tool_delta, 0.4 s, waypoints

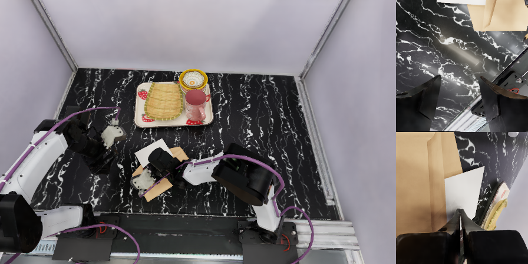R -146 853 389, -62 66 42, -45 -74 51, 0. L -309 769 330, 37 92 13, 58 -12 -80, 64. Camera 870, 2 86 52, 100 -2 0

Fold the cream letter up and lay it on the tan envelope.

R501499501500502498500 L517497511501500500501
